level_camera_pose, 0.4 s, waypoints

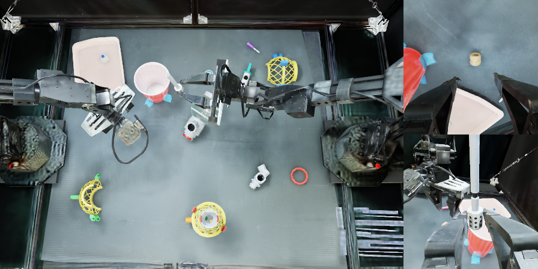R -46 721 318, -98 8 17, 15 -22 96, 18. L -223 861 293, 9 99 9, -70 13 -71, 43. Camera 934, 1 96 27, 100 -1 0
R489680329402508517515478596018 L444715323509599509430513429043

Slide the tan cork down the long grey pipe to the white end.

R507695312400500503503498600000 L444715323509599509428513432044
